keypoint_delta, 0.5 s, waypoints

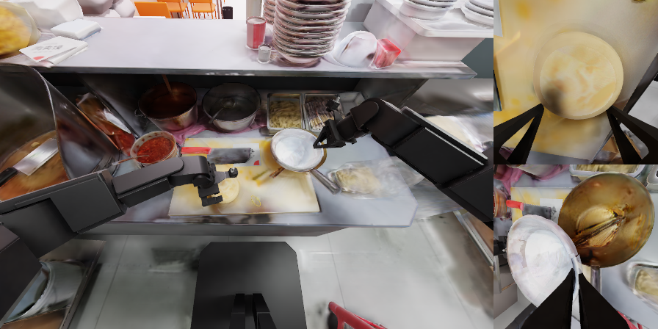R 236 408 314, -43 89 11, 89 40 23, 6. L -118 561 219, 8 100 3, 28 1 -96, 98. Base. Camera 596, 1 86 51, 100 -1 0

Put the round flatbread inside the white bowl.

R500500500505502501495498499 L506509502503498491501502500
